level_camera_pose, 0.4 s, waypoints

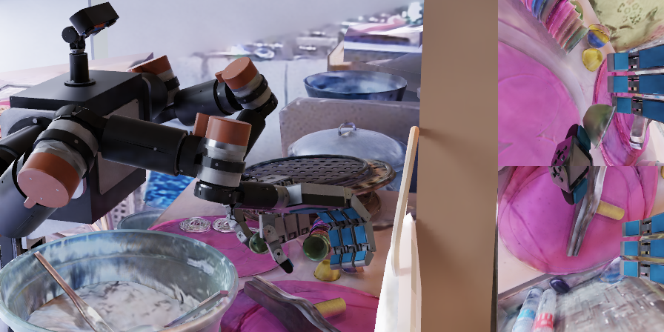R 111 651 1383, 8 93 -36, -98 1 -21, 74, tips -100 -53 143, -123 -146 145, -94 -160 142, -66 -176 139. L 39 753 1711, 23 93 -29, 75 -36 -55, 41, tips -100 61 139, -105 124 139, -71 128 132, -43 140 126. Camera 825, 0 32 95, 100 0 0
R528663596508593464402501479074t500500500i500500500m500500500r500500500 L510688678523593471575464445041t500500500i500500500m500500500r500500500

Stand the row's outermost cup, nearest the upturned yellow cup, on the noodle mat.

R528663596508593464402501479078i501501500m501501500r501501500 L482689676493593463561475425040
